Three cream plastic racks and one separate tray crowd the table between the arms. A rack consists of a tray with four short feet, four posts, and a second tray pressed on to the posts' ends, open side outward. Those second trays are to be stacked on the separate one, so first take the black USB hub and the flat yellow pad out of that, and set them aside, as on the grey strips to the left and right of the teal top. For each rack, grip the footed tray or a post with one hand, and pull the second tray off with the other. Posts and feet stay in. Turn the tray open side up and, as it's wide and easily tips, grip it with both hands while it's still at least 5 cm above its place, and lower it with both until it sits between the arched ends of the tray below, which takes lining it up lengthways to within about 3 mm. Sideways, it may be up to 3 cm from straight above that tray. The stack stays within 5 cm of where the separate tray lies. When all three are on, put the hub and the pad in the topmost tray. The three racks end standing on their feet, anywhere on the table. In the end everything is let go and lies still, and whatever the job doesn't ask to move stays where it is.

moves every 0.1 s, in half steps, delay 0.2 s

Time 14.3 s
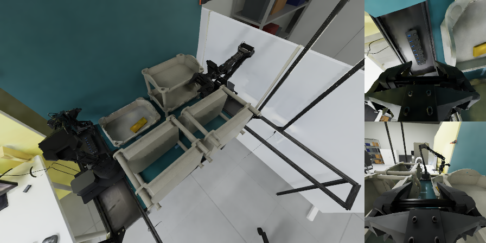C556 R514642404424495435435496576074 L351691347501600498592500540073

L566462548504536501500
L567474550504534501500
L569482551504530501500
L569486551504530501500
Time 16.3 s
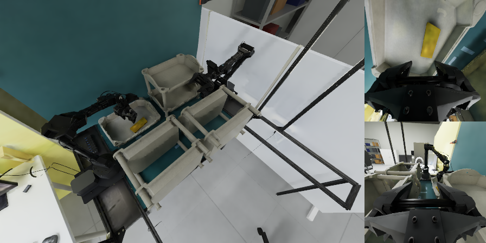C556 R514642404424495435435496576074 L409696380500600497589499455073

L533520525506522500500
L535524524504522501500
L528510520504516501500
L518508515504510499500
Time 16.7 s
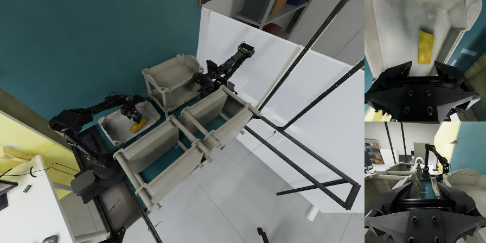C556 R514642404424495435435496576074 L414701383499600498584499445073

L511510513506506498500
L510512511506504498500
L506510506
L505510503
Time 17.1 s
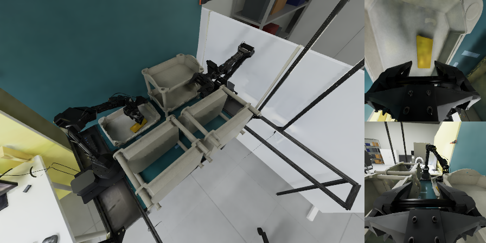C556 R514642404424495435435496576074 L416705385499600499581500442073

L504510501
L504512501
L505510503
L505504503
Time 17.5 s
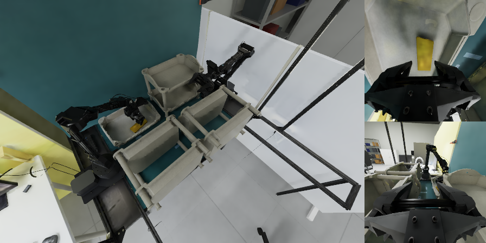C556 R514642404424495435435496576074 L416708385499600499581500442073

L504498501
L504494501
L504494501
L505492503
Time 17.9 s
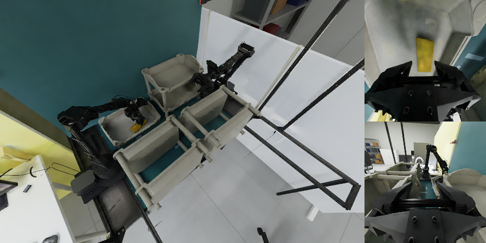C556 R514642404424495435435496576074 L416710385499600499581500442073

L505492503
L505492503
L505492503
L505494503
L503494503
L501494502
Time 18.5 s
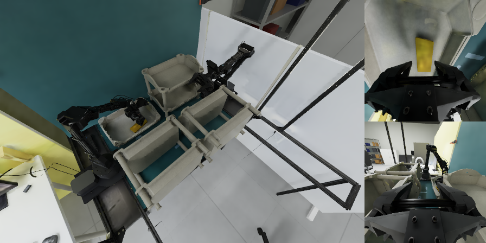C556 R514642404424495435435496576074 L417710385499600499581500441073

L501496502
hold
hold
hold
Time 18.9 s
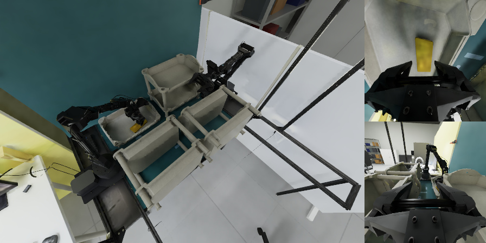C556 R514642404424495435435496576074 L417709385500600500580500441073

L501510502
L503520501
L502520499
L499526496496502501500
L498530494
L498530494
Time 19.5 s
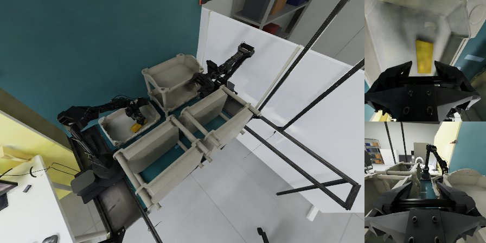C556 R514642404424495435435496576074 L418710386500600502580501440073

L498526492
L497526490
L497528490
L497530490497502503500
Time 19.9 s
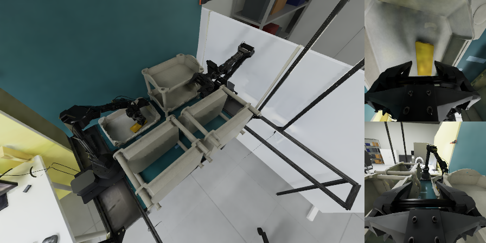C556 R514642404424495435435496576074 L418712387500600502580501440073

L497526490
L497520490494502502496
L496516489
L495512491
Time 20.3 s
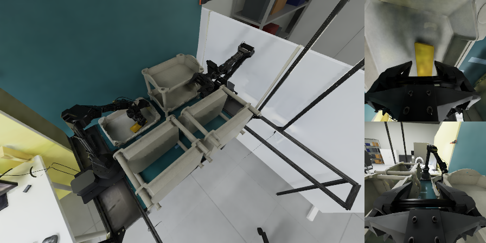C556 R514642404424495435435496576074 L418714387500600502579501439073

L496512493
L498512492
L496510495
L496506495498498501460
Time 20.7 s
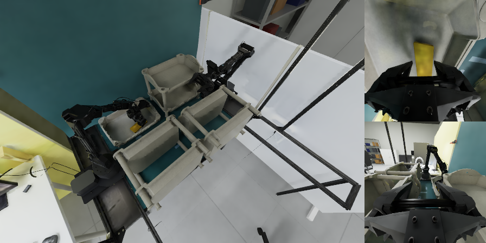C556 R514642404424495435435496576074 L418715386500600501579501438070

L497504497500498500460
L499502498500498500460
L497502497500500500460
L497502497500500500460
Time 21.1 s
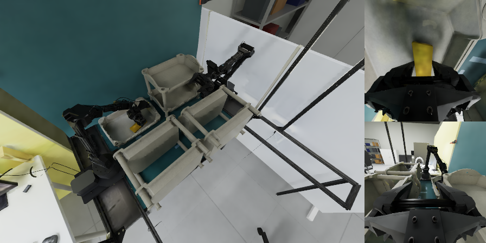C556 R514642404424495435435496576074 L418716386500600500579500438056

L497500499500498500460
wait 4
L499462496501502502490
L498422492501504502490
L500382481503512501490
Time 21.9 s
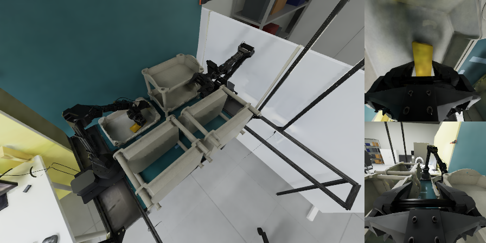C556 R514642404424495435435496576074 L418716385499600500579500439056

L506360475506520500490
L510356459508526499490
L514362445507528502490
L514368434507528502490
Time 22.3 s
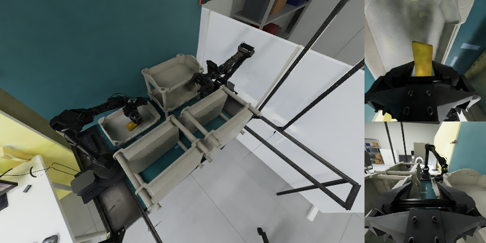C556 R514642404424495435435496576074 L416699379498600498575500434056

L514374426504528501490
L512380420506528500490
L512384414506528500490
L510390408506528498490
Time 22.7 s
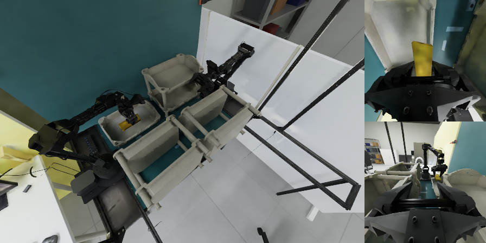C556 R514642404424495435435496576074 L417678366496600499565502424056

L509394405504528499490
L506398401504528499490
L506402397502530499490
L503412400502528499490
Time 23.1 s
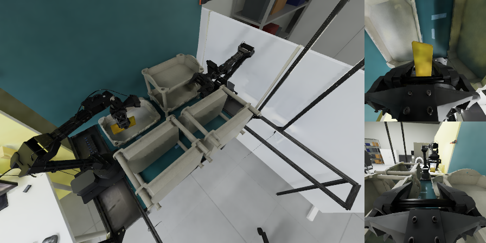C556 R514642404424495435435496576074 L417661349496600501552503415057

L500420405501526497490
L500434416501524497490
L498444425501522497490
L500454429499522498490
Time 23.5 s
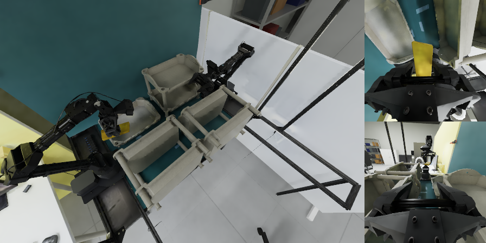C556 R514642404424495435435496576074 L416648331497600502539503408057

L500456429497522499490
L498462425496526499490
L497468421496528499490
L497476419495528497490
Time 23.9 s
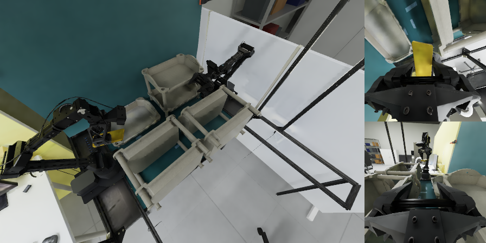C556 R514642404424495435435496576074 L415640316497600502526502403057

L497482419495530497490
L497490419493530498490
L494496418494532500490
L494508418494532502490
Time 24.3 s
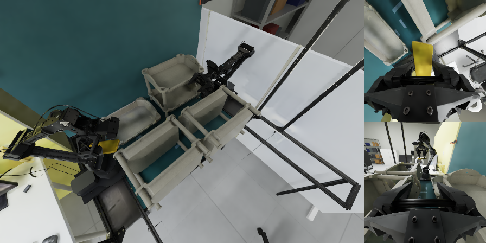C556 R514642404424495435435496576074 L413638304499600500513500401057

L494518418494532502490
L495530420494530502490
L496536423497528503490
L500548429499526503490
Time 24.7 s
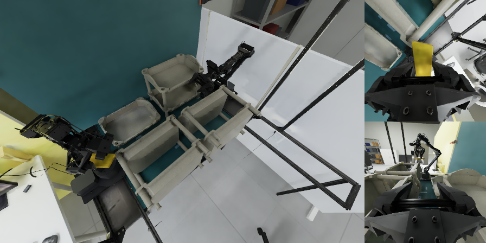C556 R514642404424495435435496576074 L411640291499600496496496400057

L503556432501524502490
L505562437501522502490
L506564441503520501490
L508568447503518501490
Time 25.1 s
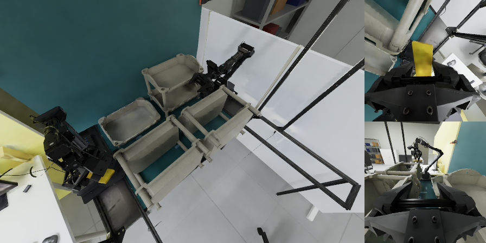C556 R514642404424495435435496576074 L410649279498600494481494402057

L509570451504518501490
L508572455504516501490
L507574458504516501490
L508576460504516499490
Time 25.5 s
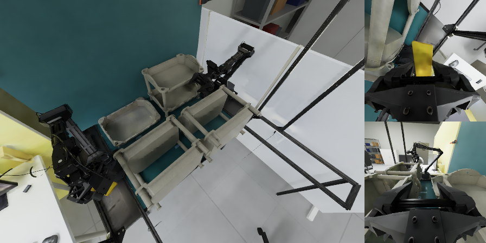C556 R514642404424495435435496576074 L411661271497600495472495404057

L509578463504516499490
L508578466504516499490
L508578468504516499490
L505578471504518499490
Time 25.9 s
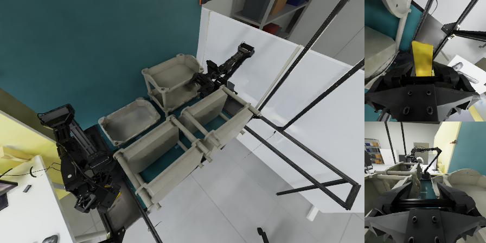C556 R514642404424495435435496576074 L412674265497600497465496406057

L505580471503518497490
L504580473503518497490
L505582475503516497490
L504582480503516497490
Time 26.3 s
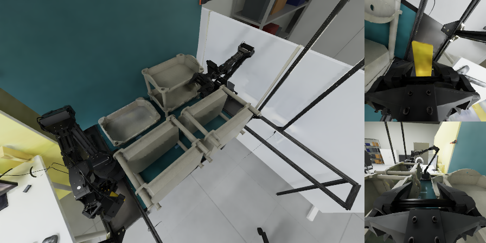C556 R514642404424495435435496576074 L413688261498600498458498409057

L503582482503516497490
L502552487504512499490
L501548489502512499490
L501548491502512499490
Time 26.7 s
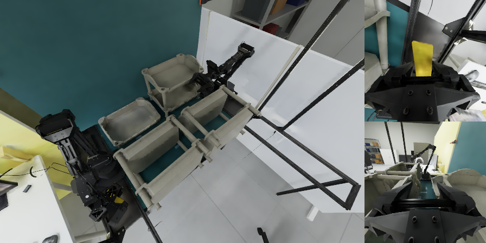C556 R514642404424495435435496576074 L414702259499600500452500412057

L499550492501512497490
L498534494501510497490
L498528494502508499490
L498526494
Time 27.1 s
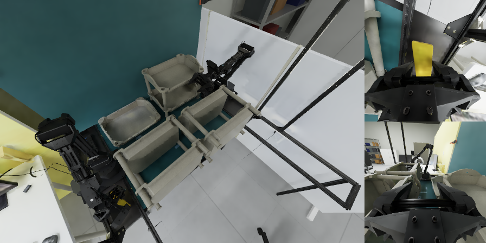C556 R514642404424495435435496576074 L414710258500600500449500414057

L498526494
L499524496
L499520496
L499520496
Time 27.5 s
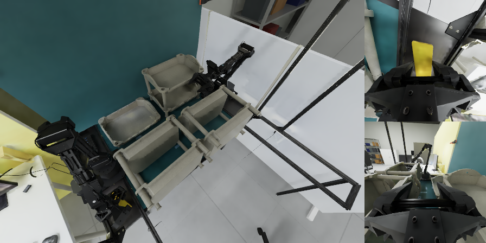C556 R514642404424495435435496576074 L414714258500600501448501415057

L499520498
L499518496
L499512498
L497508499
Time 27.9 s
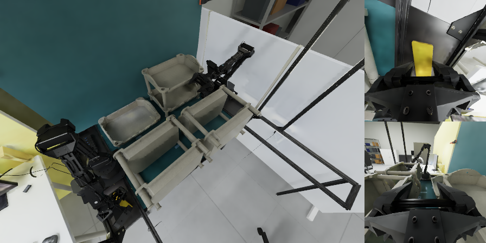C556 R514642404424495435435496576074 L414718258500600501448501415057

L499506496
L499504498
L499504496
L499504498
L499504498
L499504498
L499506498
L499506498
L499504498
L499504496
L499504498
L499504498
L499504498500504500518
L499506498502504499518
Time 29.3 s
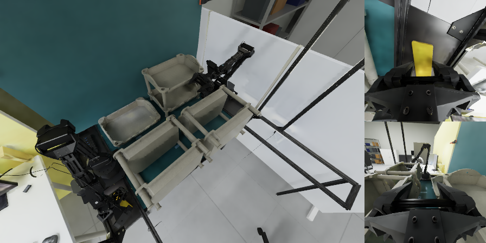C556 R514642404424495435435496576074 L414718258500600501448501415057

L499478496502504499516
L497448499
R496494499503500497500 L503422495499500498500
R491488499506502494500 L506412494499496496500
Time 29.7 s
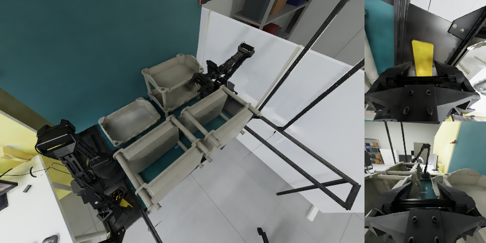C556 R514642404424495435435496576074 L413716259499600503447502415073

R487478498506502494500 L507408496501492496500
R489478499 L506436494501494496500
R488476502506504498500 L508436498501494496500
R486476502507504496500 L509426501503492495500
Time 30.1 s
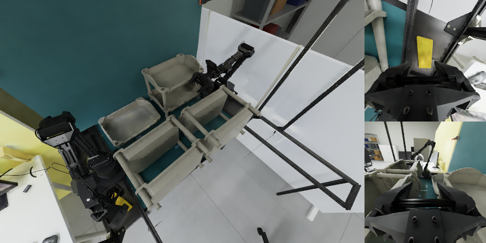C556 R513642404424501435435495575074 L414704259500600504449503414073

R486474502508504493500 L511410503503490495500
R488476502504504494500 L510432499501492496500
R490478503504504494500 L511432503503492495500
R491478505506504494500 L513422508502490493500
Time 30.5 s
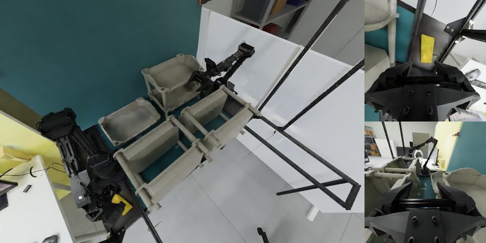C556 R512640404424508436435494576074 L414693261502600506453506412073

R491478505508504493500 L514410512504488492500
R491480505506502494500 L513428508502490493500
R493482504506502494500 L513430513502490493500
R496484506508502491500 L517422520502488493500
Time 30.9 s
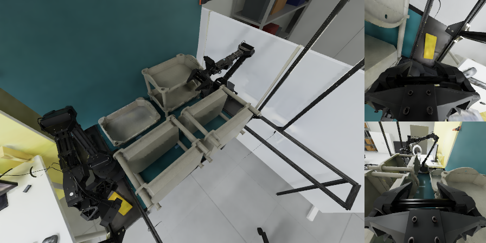C556 R511639404423516438437492577074 L415680263504599510458511410073

R494484506508504491500 L520412523503486491500
R494486506504504494500 L516432518502488493500
R496486506506502494494 L518434522502488493495
R497486509508504491494 L519426527504486492495
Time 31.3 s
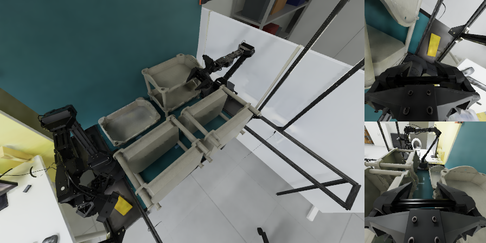C556 R510639405423523440437491577074 L417670267506599513462514408073

R497486509508504491500 L523418532503484491500
R498486507506504494500 L521434525502488493500
R498486507506504494500 L525438532504488492500
R501488508508504493500 L530436541505488490500
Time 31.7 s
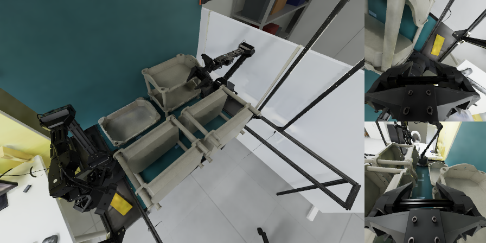C556 R510639406424531443437490577068 L419659272508598516470518406069

R502490508510502491500 L533430550505484490500
R501488504506502494500 L527444537503488491500
R502490506508502493494 L531452543503488491494
R502488506508502493494 L537454549505488490494
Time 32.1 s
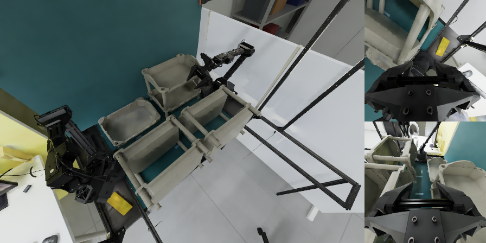C556 R511640408425540447438488578068 L424649280511597520478522405069

R504490507510502491494 L546454563507484489494
R502492508510504491500 L547458567507482489500
R504492507510504492500 L548462569507484489500
R504492505510502492500 L548466569508484487500
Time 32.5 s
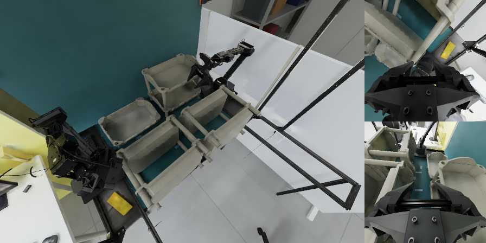C556 R511640409427547450439487578061 L429644288513596524484526405062

R504490505510502492500 L550470570508484487500
R504492507508502493500 L550472570508486487500
R504492507508502493494 L551474572509486489494
R504492507508504493494 L551474572507486489494
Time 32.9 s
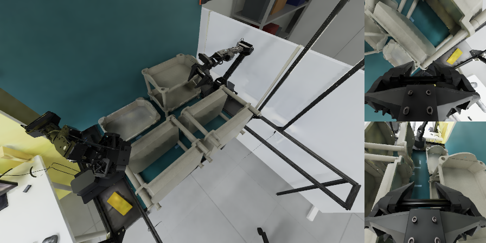C556 R512642411430556456439484578060 L437640301516594530494532405062

R504492507510504492495 L549476572507486489494
R506494504508502493500 L549476572508486487500
R504496505508502493500 L549478572508486487500
R502494508508504493500 L550478574509488489500
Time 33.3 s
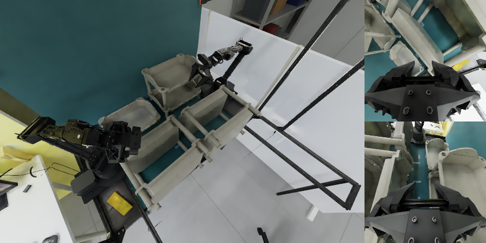C556 R513643412432562461439483578054 L444638312518592535502535406055

R504494507508504493500 L548480577509488489500
R504494505508504493500 L546480577508488487500
R504496505509504495495 L545480578508488487495
R504498507509504495495 L545478580508490487495
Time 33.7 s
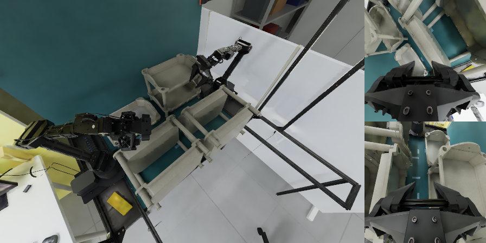C556 R514644414436569466440481577053 L452637324519590540509539408054

R504498505507502496495 L545478578508490487495
R502498506506504494500 L545480578508490487500
R502500506508504493500 L543482579508490487500
R502500506509504495500 L541480579508490487500
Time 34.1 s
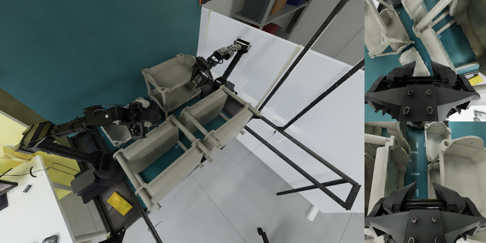C556 R515646415439574473440479577047 L459636339521587545517542411048

R504502505509504495500 L541480579510490486500
R504504507509504495500 L541482579508490487500
R502506506509504495500 L541482581508490487500
R502508506509504495500 L539482582508490487500
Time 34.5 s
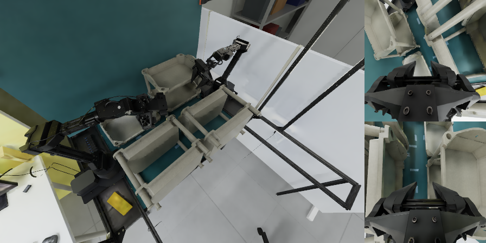C556 R516649416443579479440476577047 L466636352523584550524544414048

R500510506510506497500 L538480582510492486500
R502514506510506497500 L537480580510492486500
R500520506510504497500 L537480580510492486500
R501526508511504496500 L537482580510492486500
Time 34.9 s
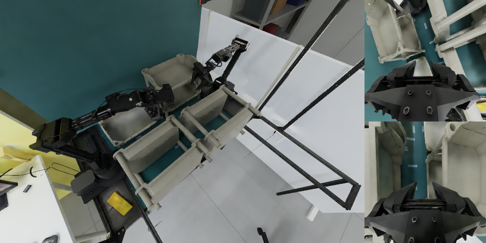C556 R517652417445582485441474576047 L471636364524581553530546416048

R501536510513504496500 L535482581510492484500
R503540510513504496500 L534482584510492484500
R501548510513504496500 L534482584510492484500
R499550511513506496500 L533482582510494486500
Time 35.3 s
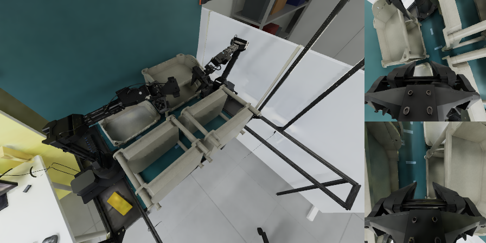C556 R517657418447584492442470576047 L477638377526578557536547420048

R499560509513506496500 L534482579510494486500
R498564507514504498500 L534484579511494484500
R499572509514504498500 L533484580511492484500
R497574509514504498500 L531486582511492484500
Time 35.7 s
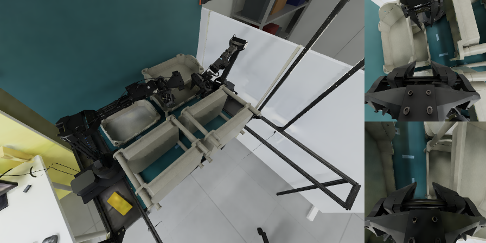C556 R517668419450587502443466575047 L484641393527574561542548423048

R496576512515504499500 L531488580511492482500
R494574515515502499500 L531488580511492482500
R492566520515500499500 L528490579511492482500
R487558523515500499500 L529490575511492482500
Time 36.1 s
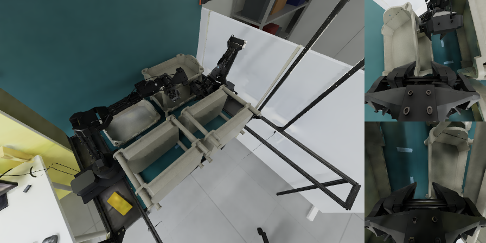C556 R516680420452587510444461573047 L489644404529571564547549426048

R490534520509502501500 L519480551508494487500
R482526523509504501500 L517480545508494487500
R476522525507504502500 L516478543508496487500
R475520525506504500500 L516480541508496487500
